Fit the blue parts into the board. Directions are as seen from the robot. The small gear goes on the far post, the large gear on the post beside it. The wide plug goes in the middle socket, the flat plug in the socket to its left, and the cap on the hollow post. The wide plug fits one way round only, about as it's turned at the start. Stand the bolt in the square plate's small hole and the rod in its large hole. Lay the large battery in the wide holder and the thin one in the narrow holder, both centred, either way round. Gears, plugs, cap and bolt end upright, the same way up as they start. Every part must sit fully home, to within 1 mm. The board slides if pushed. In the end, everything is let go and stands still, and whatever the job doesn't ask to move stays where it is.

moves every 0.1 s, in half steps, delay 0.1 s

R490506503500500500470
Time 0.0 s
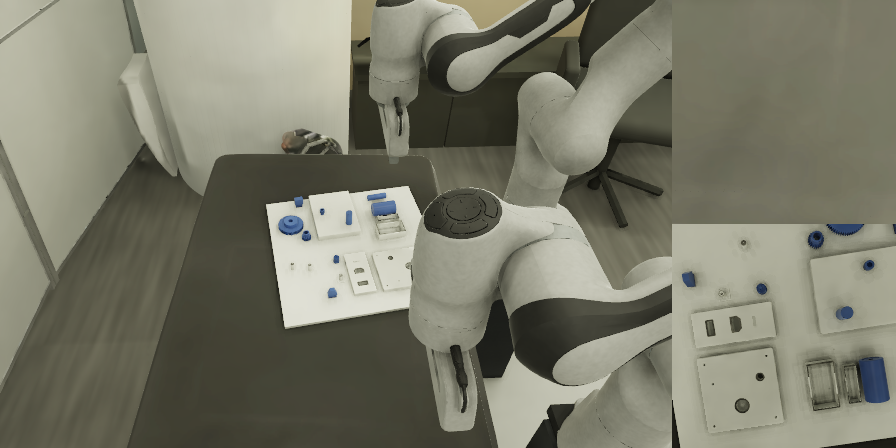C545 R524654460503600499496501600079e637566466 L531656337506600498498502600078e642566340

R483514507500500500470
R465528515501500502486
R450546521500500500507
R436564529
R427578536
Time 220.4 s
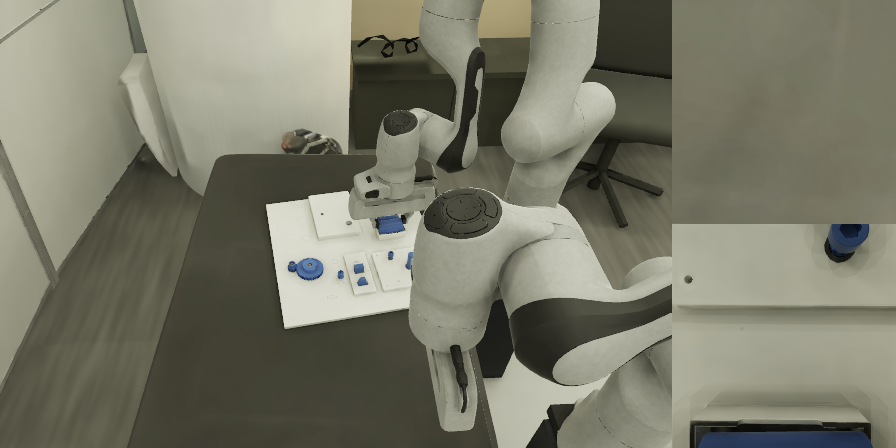C545 R530720472501600501402501480057e574572492 L531656337506600498498502600078e642566340

R497508497
R499508498
R499506498
R499506498
R497504497e497506509
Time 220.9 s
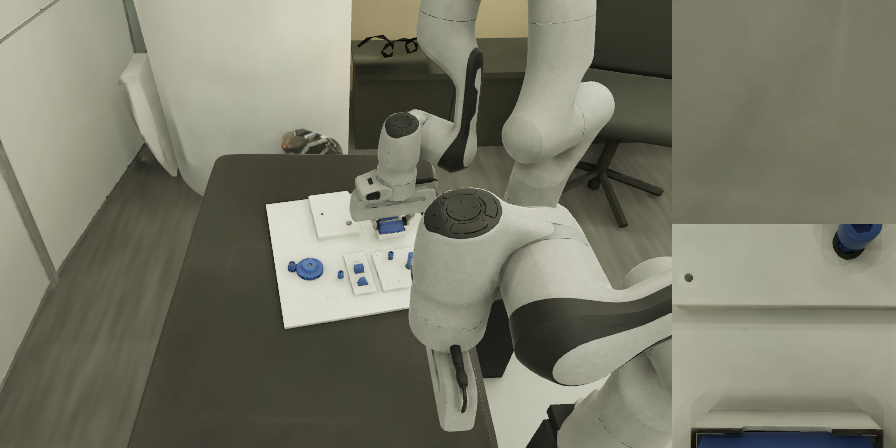C545 R531722472500600501402500481057e573573493 L531656337506600498498502600078e642566340

R497504497e496506507
R498504499
R498504499
R498504499
R498504499
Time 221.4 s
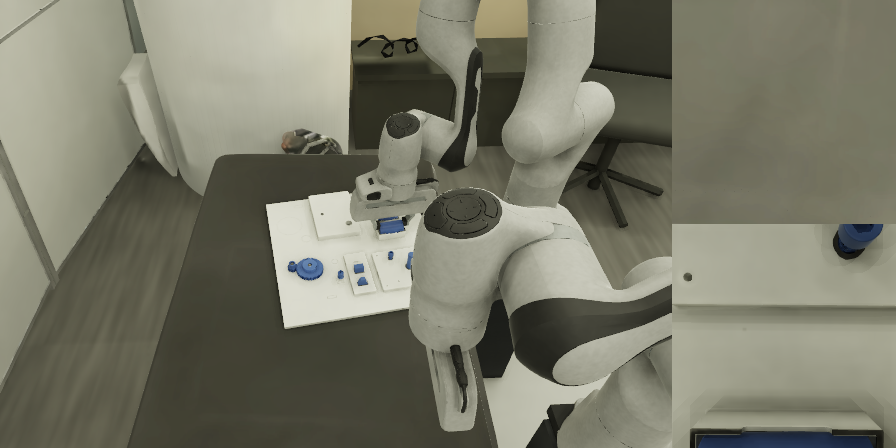C545 R531722472499600501402500481057e572573494 L531656337506600498498502600078e642566340

R498504499
R498504499
R498504499
R498502499
hold
R497500497
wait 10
R497498497
R497498497
R495498497
R495498497
R495498497
R497498497
hold
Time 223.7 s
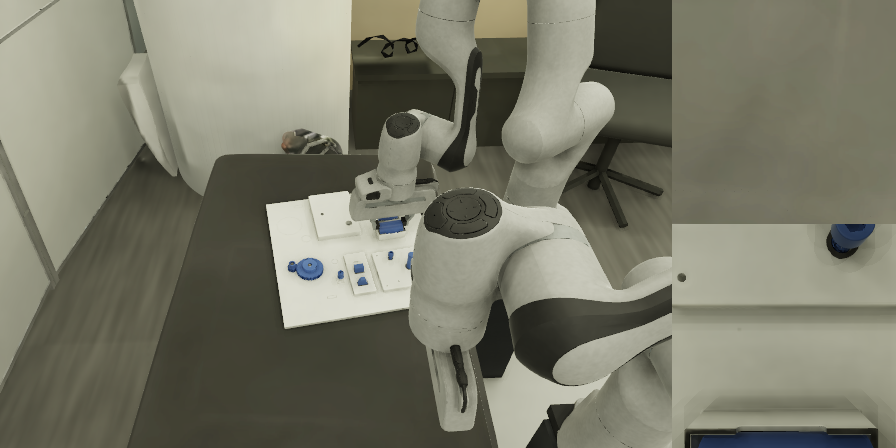C545 R530722472499600500402499482057e572573494 L531656337506600498498502600078e642566340

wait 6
R501498498
R502498499
hold
hold
hold
hold
hold
R502498499
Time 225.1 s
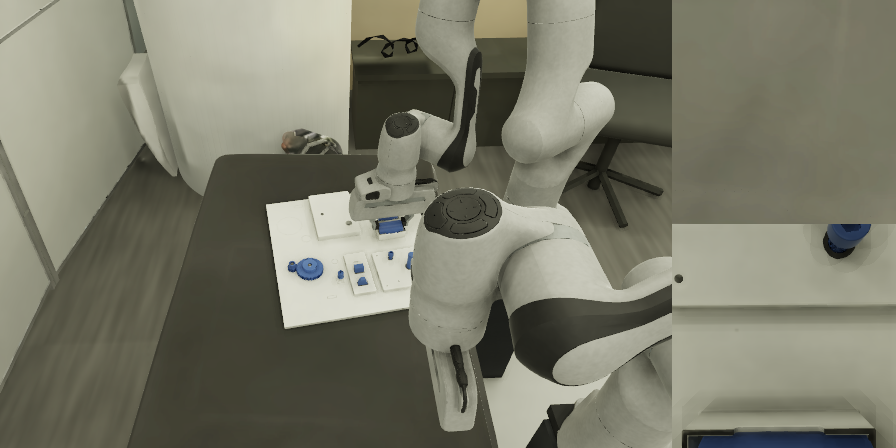C545 R530722472499600500402499482057e572573494 L531656337506600498498502600078e642566340

R502498499
R504498499
R504498499
R504498499
R504498499
R506498498
R506498498
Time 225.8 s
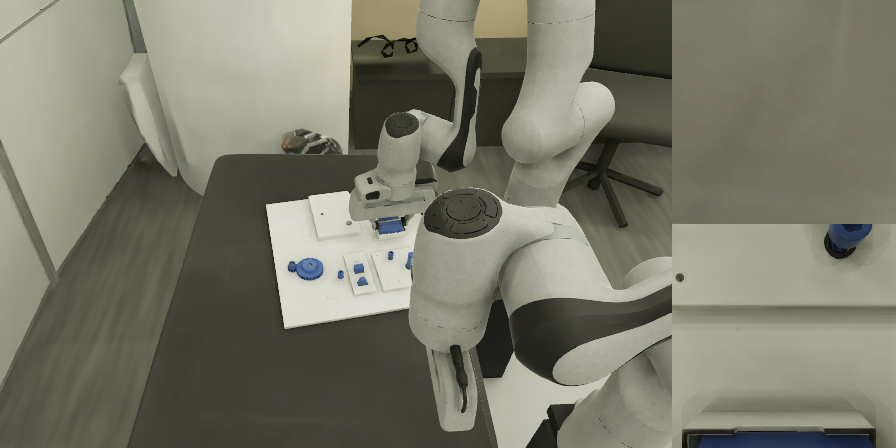C545 R530722472499600500402499481057e572573494 L531656337506600498498502600078e642566340

R506498498
R506498498
R504498501
R504498501
R504498501
R504498501
R504498501
R504498501
R504498501
R504498501
R504498501
hold
R502498499501500498521
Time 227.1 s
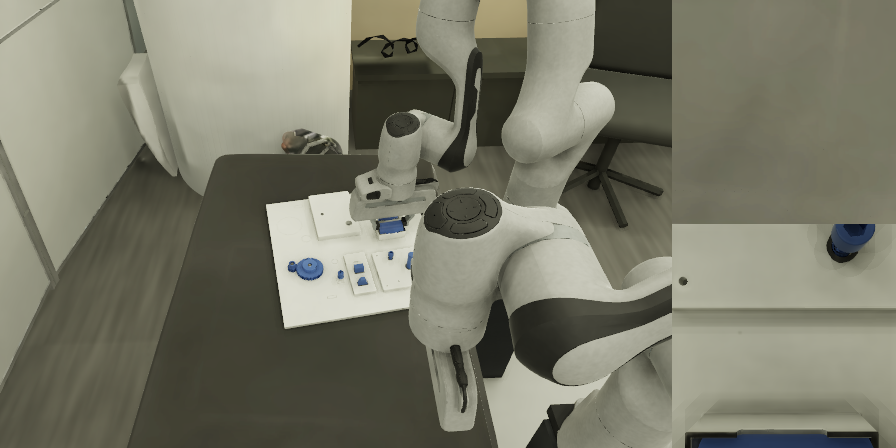C545 R531722472499600499402499481057e572573494 L531656337506600498498502600078e642566340

R500498500501500498521
R500498500501500498518
R495498504
R489496505
R490496507
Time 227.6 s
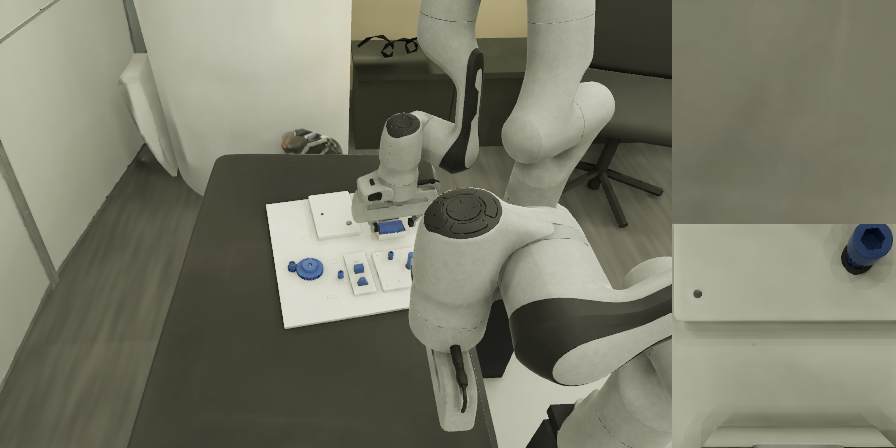C545 R532722471501600498402501481079e572573494 L531656337506600498498502600078e642566340

R488496508
R490496507
R490496507
R492498507
R493500506
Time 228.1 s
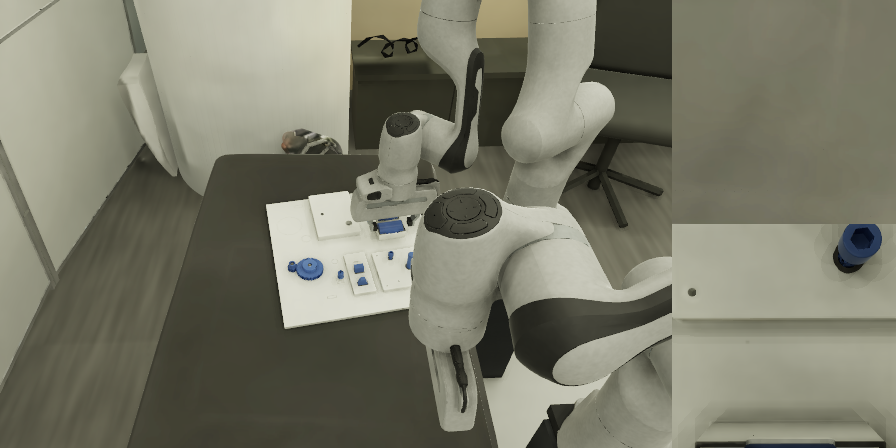C545 R531722471500600499402500482078e573573494 L531656337506600498498502600078e642566340

R497502505
R499504502
hold
hold
hold
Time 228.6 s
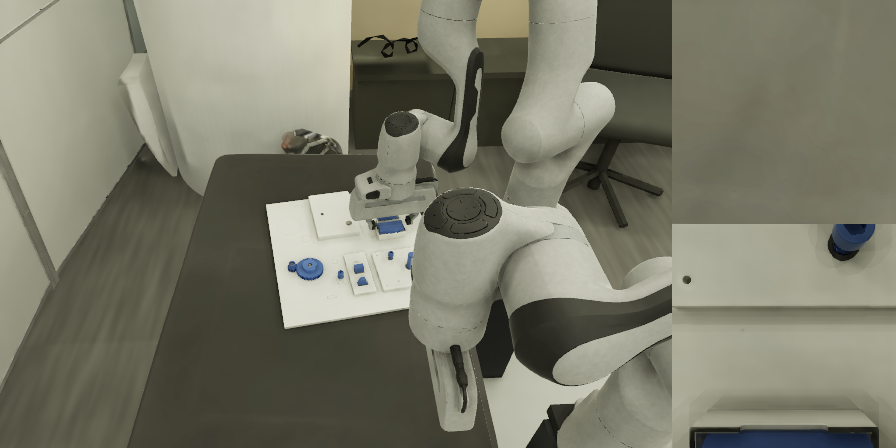C545 R531721472500600500402500481078e573573493 L531656337506600498498502600078e642566340

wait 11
R499502498
R499500498
R500496500
R500494500
R500494500
R501492502
R501490504
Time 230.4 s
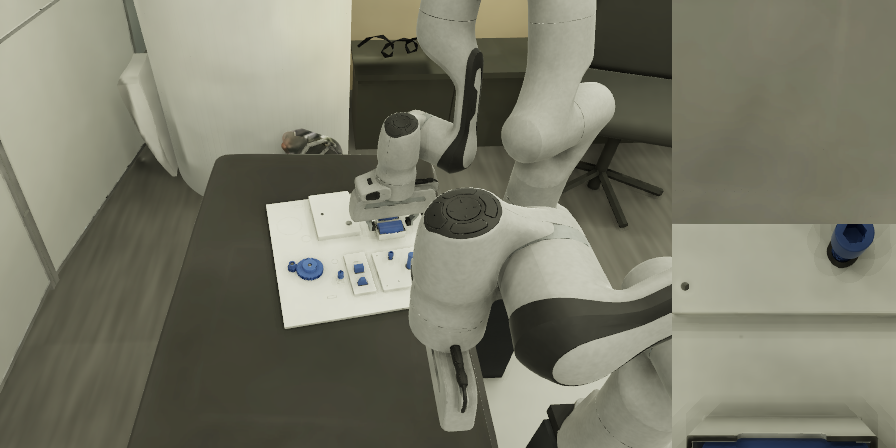C545 R531722472500600500402500481078e573573493 L531656337506600498498502600078e642566340

R501490504
R502488506
R504488507
R507486508
R507486508
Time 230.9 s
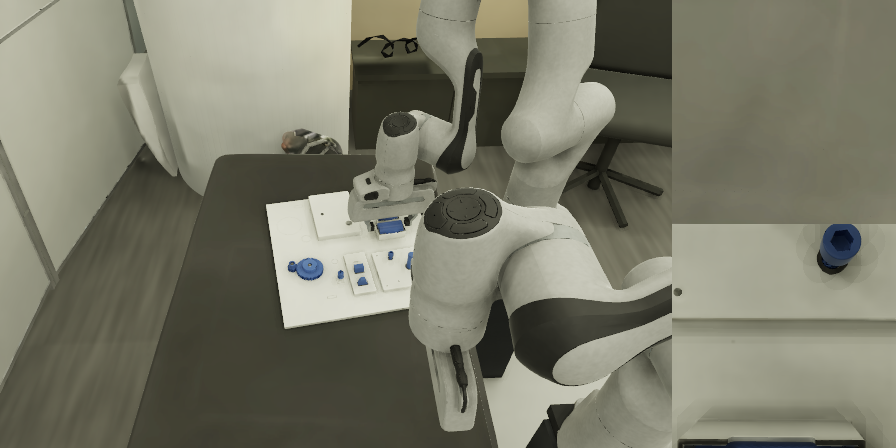C545 R530721471500600499402500481078e573573493 L531656337506600498498502600078e642566340

R509484508
R511484509
R511482509
R514480511
R515478510
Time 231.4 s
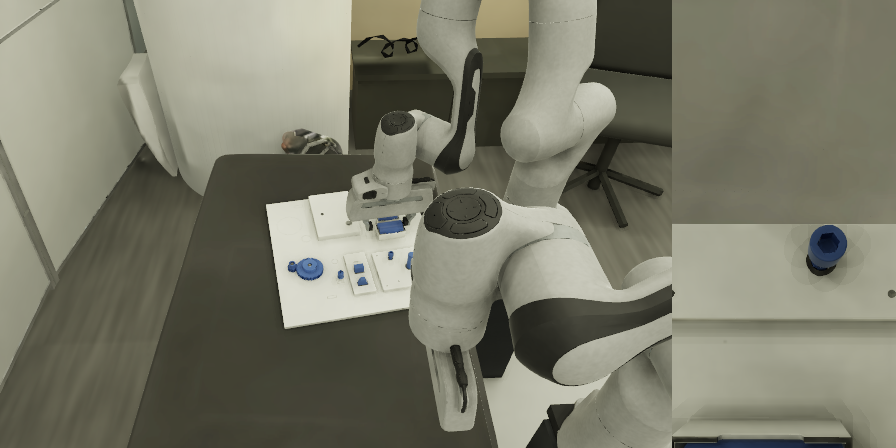C545 R529721471500600498402500481078e573573494 L531656337506600498498502600078e642566340

R518474511
R518470511506502500500
R519468513507502502500
R519460515509500502500e550460444
R522456517509500502500
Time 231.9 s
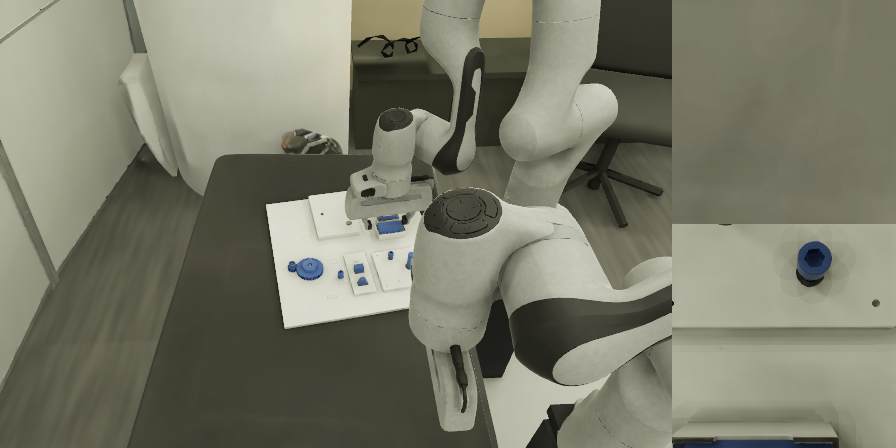C545 R528719470501600496402500481078e576571492 L531656337506600498498502600078e642566340

R522444519509500502500
R527436521511500501500
R530424524512500499500e635458471
R534414530514500498500e669480528
R527392529512502497500e707508581
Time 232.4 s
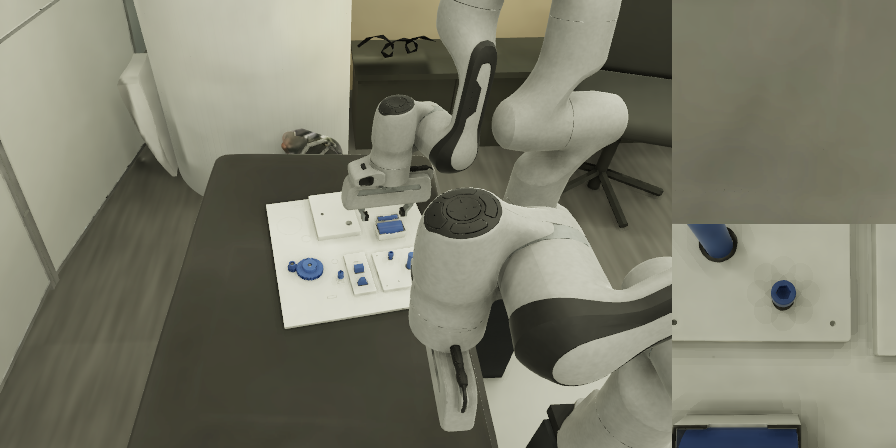C545 R526710468498600495402497481078e587566488 L531656337506600498498502600078e642566340

R514366525508504498500e733532613
R485334519505504503500e741554633
R476348517502506508500e713556623
R461334516499508511500e690566613
R454362507497508509500
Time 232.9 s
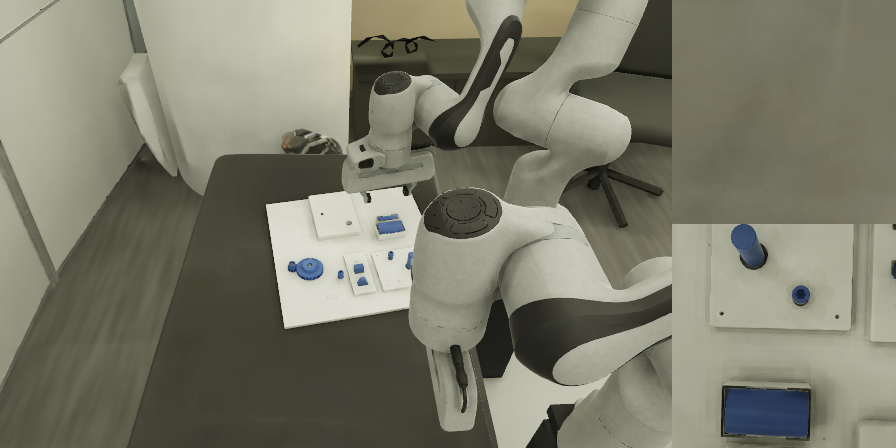C545 R527697470504600501402504478078e606566496 L531656337506600498498502600078e642566340

R453398489497504503500
R455446476
R460484472502502491500
R465508473505500488500
R473520479506500486500e424472476
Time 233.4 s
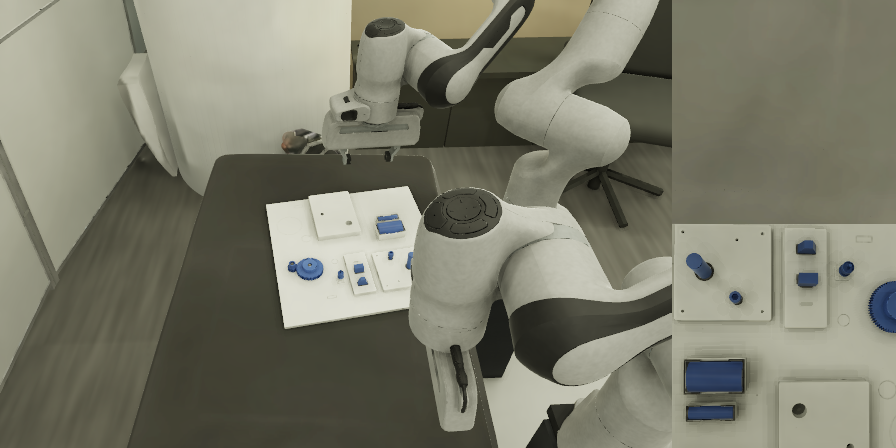C545 R514671471494600497402493481078e621575508 L531656337506600498498502600078e642566340

R486530489506502486500e436474475
R490534493506502486500
R494534493507504488500
R493534492507504488500
R491536492507504488500
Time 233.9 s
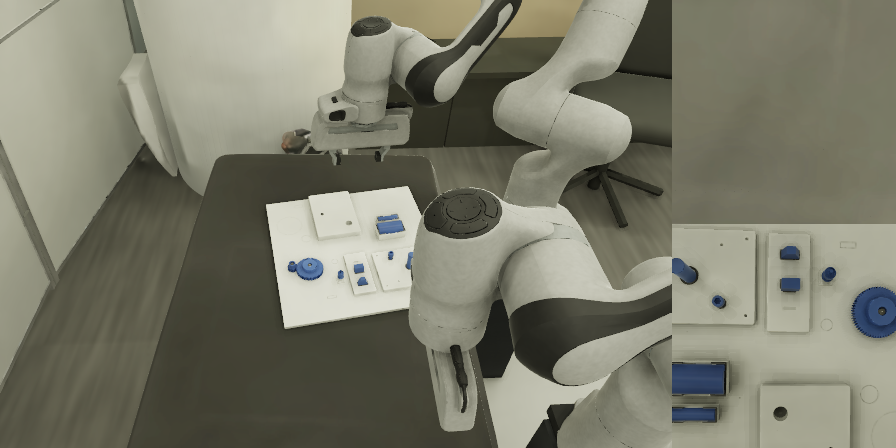C545 R509671469495600497402495480078e615574508 L531656337506600498498502600078e642566340

R489536491505504490500
R487538491505502490500
R493536492506502492500
R498534492506502492500
R502534493506502492500
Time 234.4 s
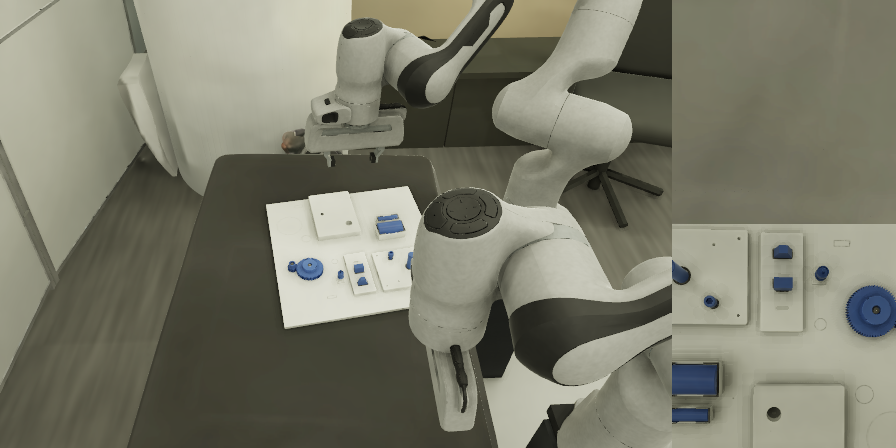C545 R506671469496600498402496481078e611573507 L531656337506600498498502600078e642566340

R505534494504502493500
R505532494504502493500
R505532494504502493500
R505530494507500494500
R506526498507500494500
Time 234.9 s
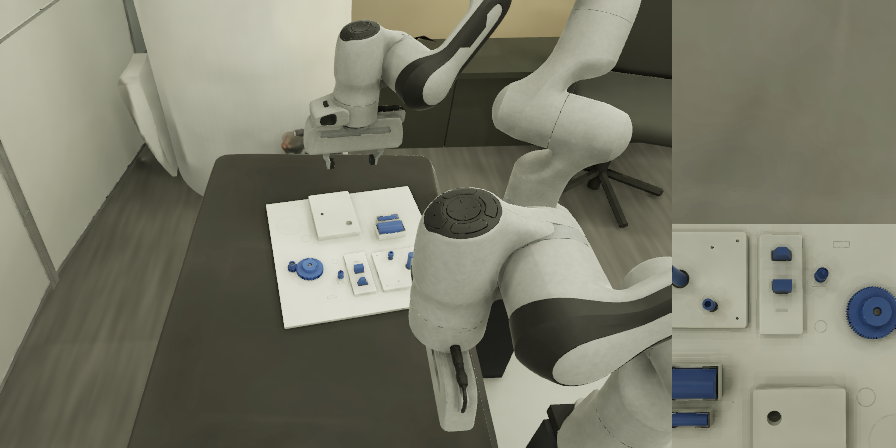C545 R506673468498600497402497482078e609572506 L531656337506600498498502600078e642566340

R504520501505500496500
R505512503
R505506503
R504500501
R504496499
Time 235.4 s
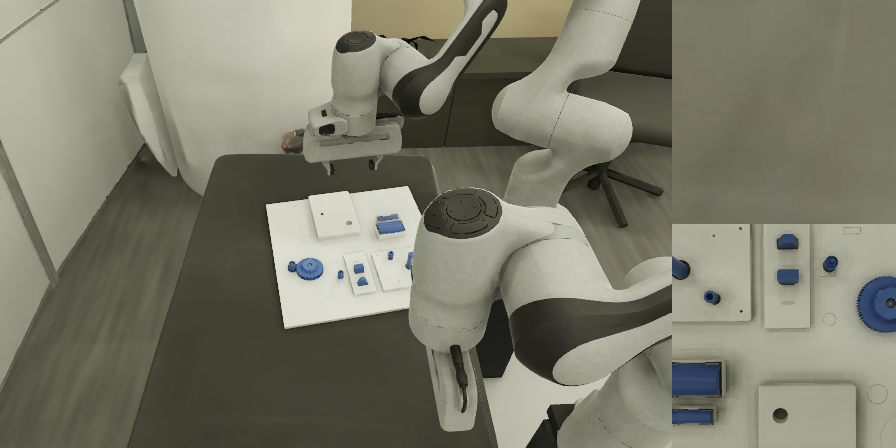C545 R506676468500600501402500482078e606569502 L531656337506600498498502600078e642566340

R504496499
R504496499
R504496499
R504496499
R504496499
R504496499
R504496499
R504498499
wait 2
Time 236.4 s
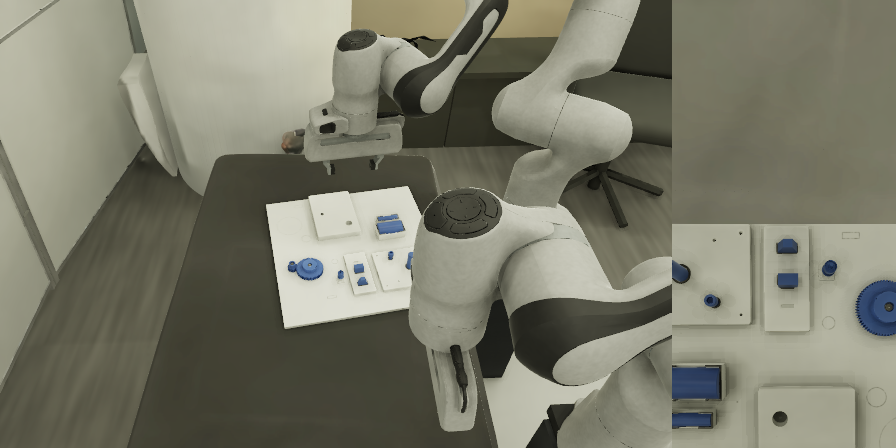C545 R506675468500600500402499482078e607570503 L531656337506600498498502600078e642566340

hold
hold
hold
hold
hold
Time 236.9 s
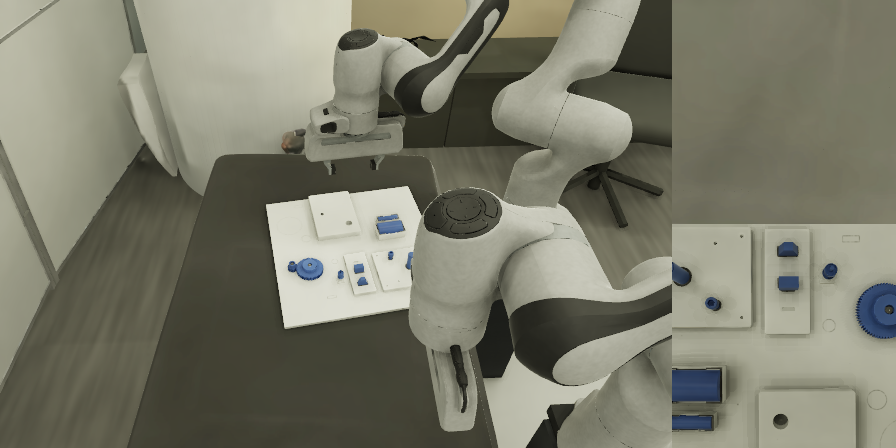C545 R507675468499600499402499482078e607570503 L531656337506600498498502600078e642566340

hold
hold
hold
hold
hold
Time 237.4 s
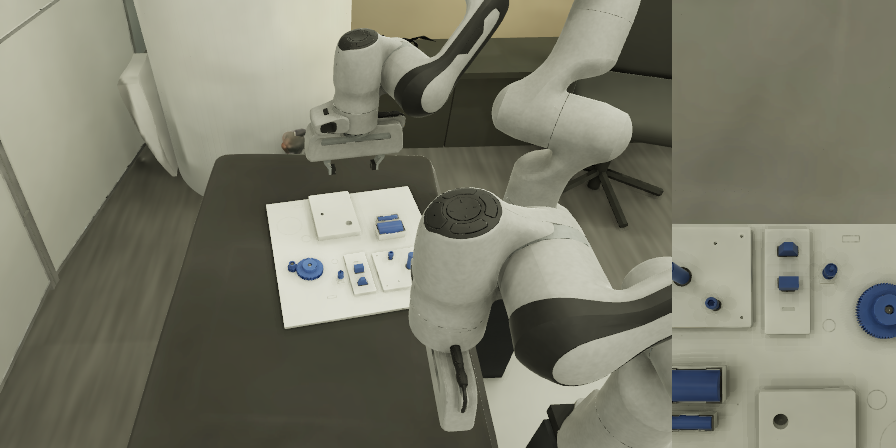C545 R507675468499600499402499482078e607570503 L531656337506600498498502600078e642566340

hold
hold
hold
hold
hold
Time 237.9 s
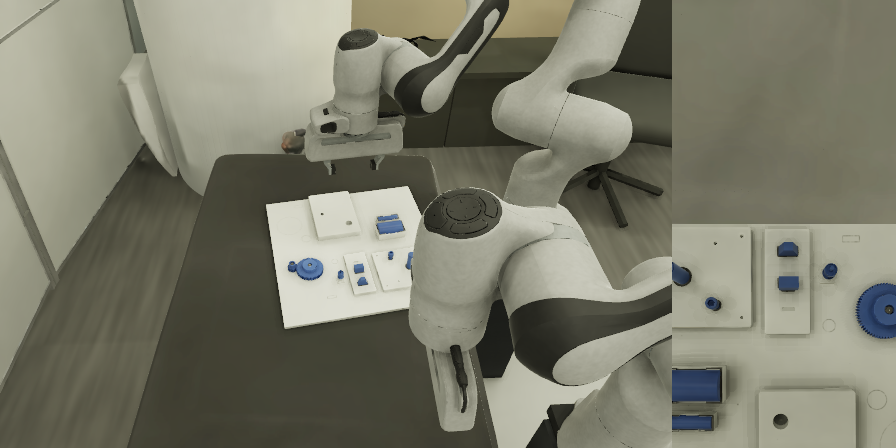C545 R507675468499600499402499482078e607570503 L531656337506600498498502600078e642566340

done
